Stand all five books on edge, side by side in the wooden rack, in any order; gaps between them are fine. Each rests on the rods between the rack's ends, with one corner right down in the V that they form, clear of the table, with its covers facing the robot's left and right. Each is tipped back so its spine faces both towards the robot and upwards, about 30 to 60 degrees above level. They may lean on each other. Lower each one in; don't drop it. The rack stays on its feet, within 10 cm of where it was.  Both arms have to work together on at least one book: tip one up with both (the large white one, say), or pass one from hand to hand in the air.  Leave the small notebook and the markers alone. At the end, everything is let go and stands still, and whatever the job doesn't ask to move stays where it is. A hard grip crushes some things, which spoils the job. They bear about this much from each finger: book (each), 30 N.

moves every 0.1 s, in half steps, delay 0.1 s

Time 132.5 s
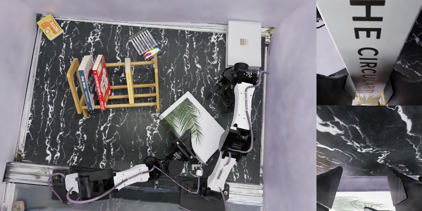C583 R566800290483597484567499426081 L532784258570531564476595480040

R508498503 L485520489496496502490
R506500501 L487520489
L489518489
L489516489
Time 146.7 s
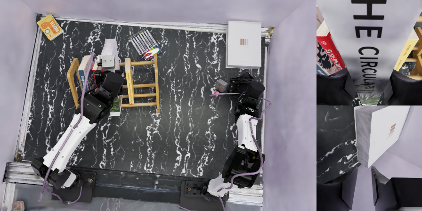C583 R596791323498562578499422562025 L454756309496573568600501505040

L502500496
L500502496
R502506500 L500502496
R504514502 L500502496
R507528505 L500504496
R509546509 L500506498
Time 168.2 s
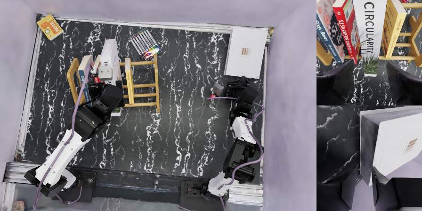C583 R596802321501560580500420560026 L455743295496574567600501504061

R497512514
R498512518
R498512520
R498512518
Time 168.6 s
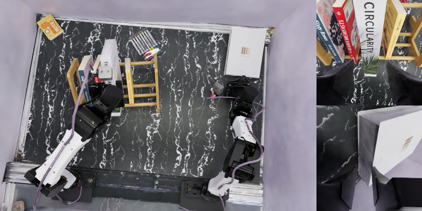C583 R596802322501559581500419559026 L455743295496574567600501504061

R497514514
R495514513
R495514511494500501500
R495514509494500501500
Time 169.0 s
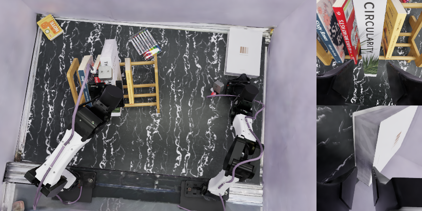C583 R596801324501558581499419558026 L455743295496574567600501504061

R495514509494500501500
R495514509
R495514509
R495514509
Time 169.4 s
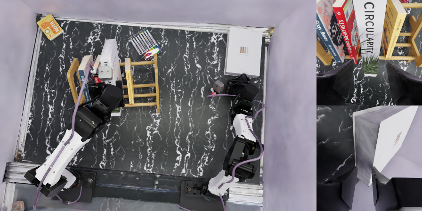C583 R596801324500559581500419559026 L455743295496574567600501504061

R495514509
R495514509
R495512509
R495512509
R495512509
R495514509
R495514509
R493514509
R495514509
R495510507
R495506507
R496496504
R496486504
R498476502
R498468500
R500464500
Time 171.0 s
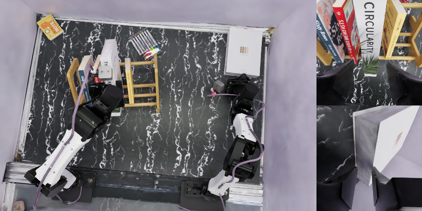C583 R596801324500560580500420560026 L455743295496574567600501504061

R500462500
R500462502
R503462506
R503462508
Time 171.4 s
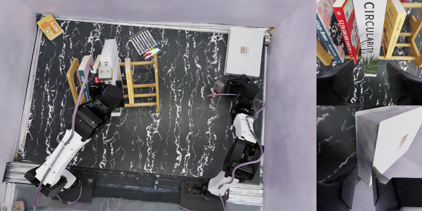C583 R596801323500562578501422562026 L455743295496574567600501504061

R503462510
R503462510506500497500
R503462510506500497500
R503462510506500497500
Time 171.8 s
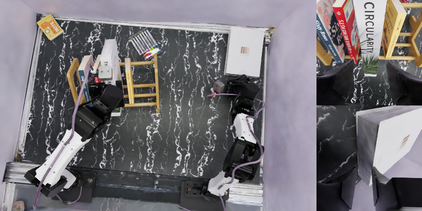C583 R596801323500563577501423563026 L455743295496574567600501504061

R503464512508500497500
R503464516510500497500
R504464520514498495500
R504466520514498495500
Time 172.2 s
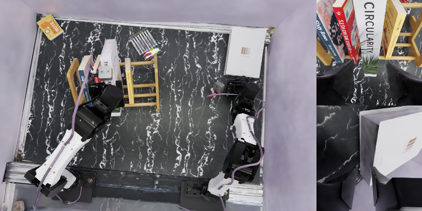C583 R596801321500566575502425566026 L455743295496574567600501504061

R504468520514498495500
R504468520514498495500
R504468520512498495500
R504468518512498495500
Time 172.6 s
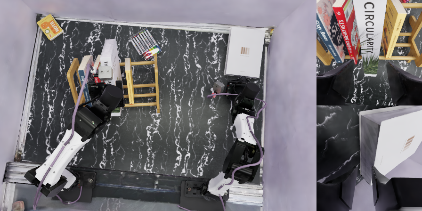C583 R596801321499566575503425566026 L455743295496574567600501504061

R504468520512498495500
R504470518512498495500
R504470518512498495500
R503472516512498495500
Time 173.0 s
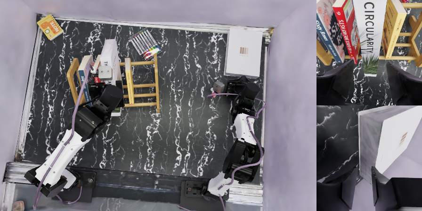C583 R596801322500565576502424565025 L455743295496574567600501504061

R503476514510498497500
R501482510506498497500
R501490506
hold
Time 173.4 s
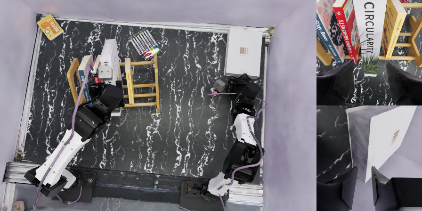C583 R597798324501562579501421562025 L455743295496574567600501504061

R498504498
R498506496
R498506496
R498506496
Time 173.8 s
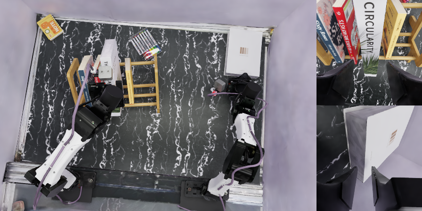C583 R596797324500561579501421561025 L455743295496574567600501504061

R500506496
R500506496
R500506496
R500506496
R500506496
R497506492
R497506486
R492506475
R489506465
R488512463498498500500
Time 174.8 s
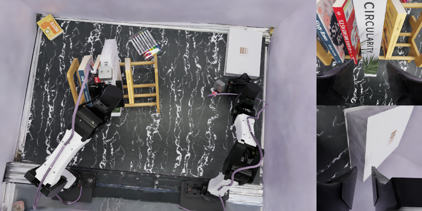C583 R596797323500562579500421562025 L455743295496574567600501504061

R491514471
R496522482500498500495
R499530488500500500495
R501528494
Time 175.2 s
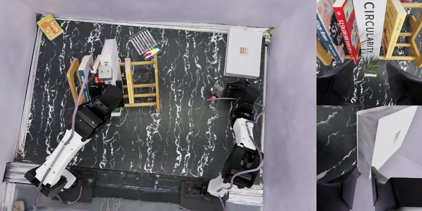C583 R594798319499562578500422562023 L455743295496574567600501504061

R501532494
R501538494
R501546492
R499550492
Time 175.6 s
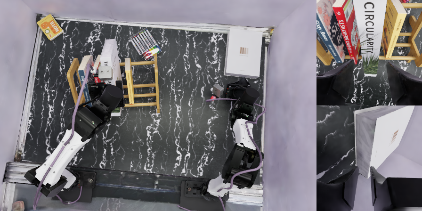C583 R595797319500560580499420560021 L455743295496574567600501504061

R499556490494500503495
R499562488492500503495
R499564488492500503500
R499560486490500503500
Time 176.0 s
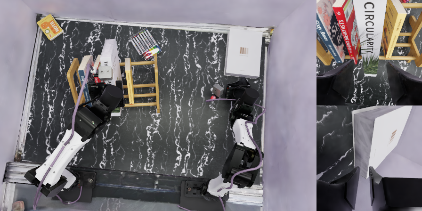C583 R595797320500559581498419559017 L455743295496574567600501504061

R499554488490500505500
R499550488490500505500
R501550488492502505500
R501550488490502503500
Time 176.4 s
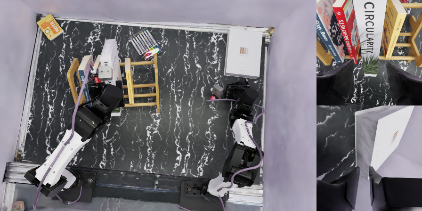C583 R595798320499559581498419559017 L455743295496574567600501504061

R499548488492502503500
R499532490494502503500
R502512496
R502496502
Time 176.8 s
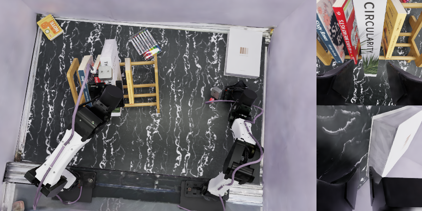C583 R594805318499562578500422562017 L455743295496574567600501504061

R502492504
R502494502
R502496500
hold
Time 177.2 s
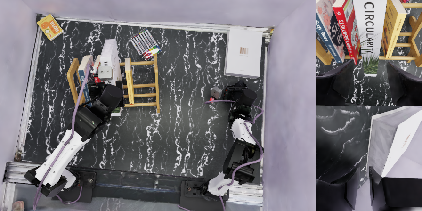C583 R594805318499562579500421562017 L455743295496574567600501504061

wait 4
R502498502
R503498506
R503498512
R504498520
R504496526
R505498532
R503502532
R499508530
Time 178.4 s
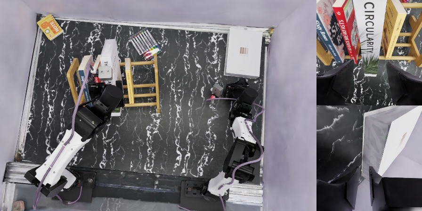C583 R596803321500560580500420560017 L455743295496574567600501504061

R497510530
R495512529494498503500
R495512529494498503500
R495512529494498501500
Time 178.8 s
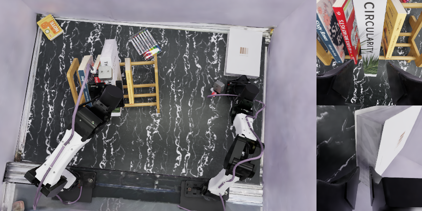C583 R597803325501560580500420560017 L455743295496574567600501504061

R495510529
R495508531
R493506531
R491506533
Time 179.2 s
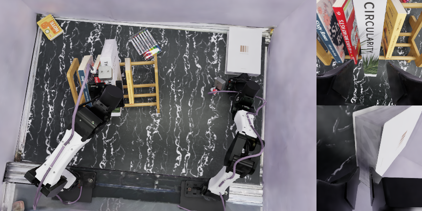C583 R599804328501561579501421561017 L455743295496574567600501504061

R489506533
R489508533
R491508531
R491508529
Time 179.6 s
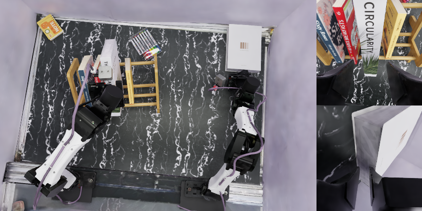C583 R599804332501561579500421561017 L455743295496574567600501504061

R490506525
R488506525
R488506525
R488506523
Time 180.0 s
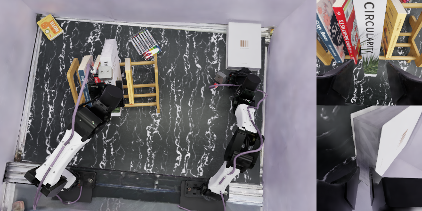C583 R600804334502561579501421561017 L455743295496574567600501504061

R488508519
R488508517
R487506515
R487506513
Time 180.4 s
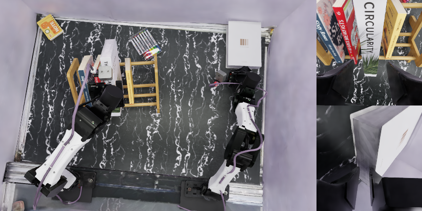C583 R600804336502561579501421561017 L455743295496574567600501504061

R487504513
R485504513
R485504513
R487504513
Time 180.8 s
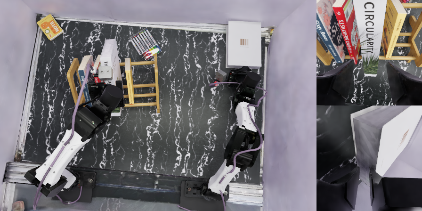C583 R600804336502562578501422562017 L455743295496574567600501504061

R487504513
R487502511502494502500
R487500511504494502500
R487496511504494500500
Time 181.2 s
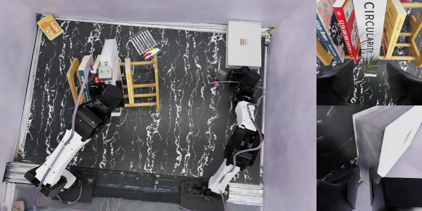C583 R600805336502564577502423564016 L455743295496574567600501504061

R489494511504494500500
R489492511506494499500
R493490511506494499500
R495490509506494499500
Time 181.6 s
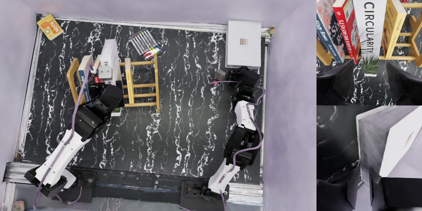C583 R599806336502564577502423564016 L455743295496574567600501504061

R495490509506496499500
R495490509506496499500
R497490508
R499490506
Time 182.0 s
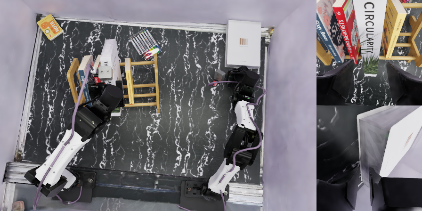C583 R599806336500564577502423564016 L455743295496574567600501504061

R499490506
R499490506
R499490506
R499490506
R499490506
R499490506
R499490506
R497490506
R493492507504496500500
R489492507506492499506
R483492508508490499506
R483490508516488498513
R481486508524488500510
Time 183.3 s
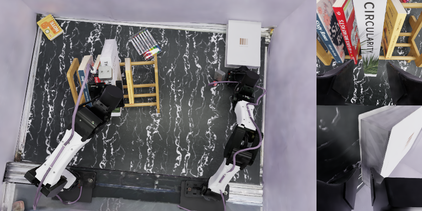C583 R599806336500564577502423564020 L455743295496574567600501504061

R483482510534488499517
R483480510538488500516
R483478510540490502523
R485476511542490502520
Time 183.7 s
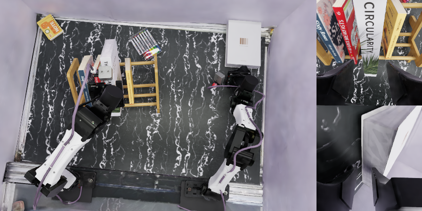C583 R599806336500554584500416554027 L455743295496574567600501504061

R485474515543492504526
R500500500500500500521
R500500500500500500517
R500508500490500501509
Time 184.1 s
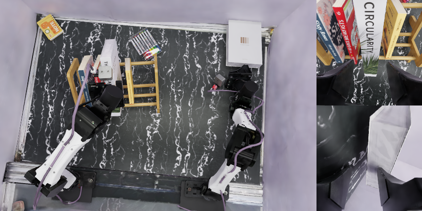C583 R599803335500545589499411545046 L455743295496574567600501504061

R498508498490500501508
R498508496490500501508
R497508494490500501508
R497508494490500501508
R497508492490500501507
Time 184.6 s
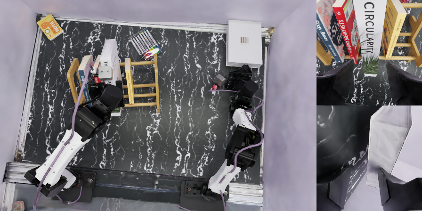C583 R599803335500545589499411545048 L455743295496574567600501504061

R497506490490500501507
R497506488490500501507
R497506486490500501507
R495506484492500501506
R495506484492500501506
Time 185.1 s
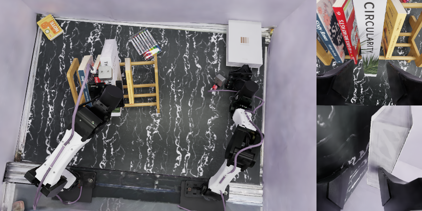C583 R599803335500546589499411546049 L455743295496574567600501504061

R494514480492500501506
R494514482494500501500
R495514484498500502500
R493512487504498504506
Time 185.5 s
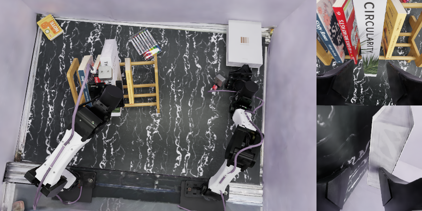C583 R599803335500545589499411545052 L455743295496574567600501504061

R495510490510498503505
R493508495518496504508
R494508499523494506506
R494504501523494508510
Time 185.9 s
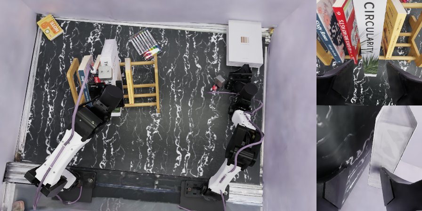C583 R599802335500538593497407538057 L455743295496574567600501504061

R494504503521496510507
R494502505517498508510
R494506505513500507506
R495508507507500507508
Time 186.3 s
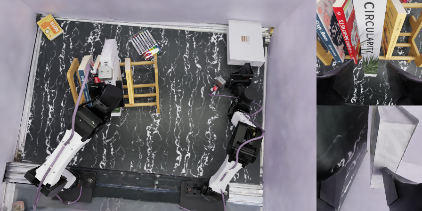C583 R599798336497523597497403523066 L455743295496574567600501504061

R495514507503500510505
R495514509501500510508
R495516509499500510505
R495516511499502512508
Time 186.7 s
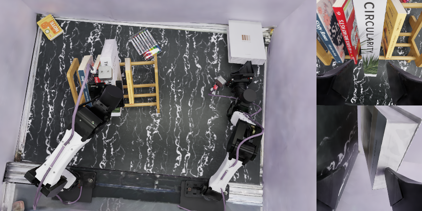C583 R599795338496514599495401513074 L455743295496574567600501504061

R495520511497502514505
R495522511495502515507
R504518504497506512500
R522520496495510513500
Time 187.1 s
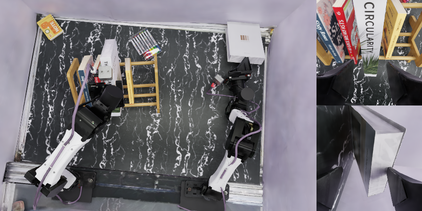C583 R595793342491508599495400508082 L455743295496574567600501504061

R529520491495512511500
R531522491493514511500
R533522489491514509500
R533524489491514509500
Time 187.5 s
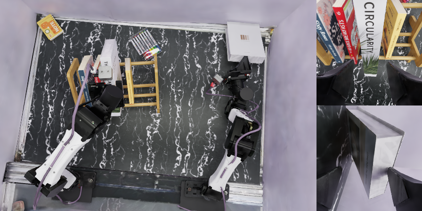C583 R594793342490505599496400505083 L455743295496574567600501504061

R533524489489514509500
R533524489489514509500
R533524489489514509500
R529524489489514509500
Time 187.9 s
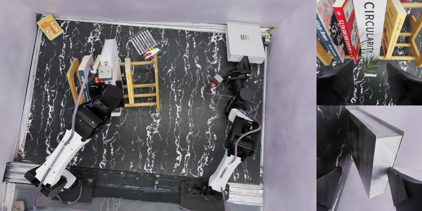C583 R594793342490505599497400505083 L455743295496574567600501504061

R523522492491512507500
R521522492491510507500
R519520492490508505500
R515520493490506505500
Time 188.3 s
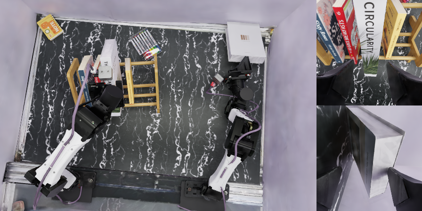C583 R595793342492505600498400505083 L455743295496574567600501504061

R515520493490506505500
R513520493490506505500
R513520493490506505500
R513520493490506505500
R513518493492506505500
R513520493490506505500
R513520493490506505500
R513520493490506505500
R513518493492506505500
R513518493492506505500
R513518493490506505500
R512516495490506503500
R510512497492506503500
R510508499492506505500
R508502501492506505500
R506498501492506505500
R504490502496506504500
R502482500500506504500
R498476498504504504506
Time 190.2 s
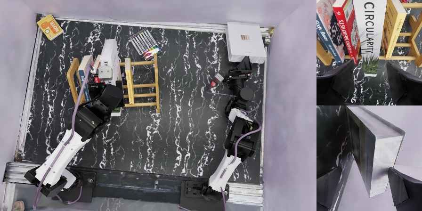C583 R595793342493506600499400506084 L455743295496574567600501504061

R496468496508504503506
R491462495510502503507
R485454495514500503500
R482452496514498501500
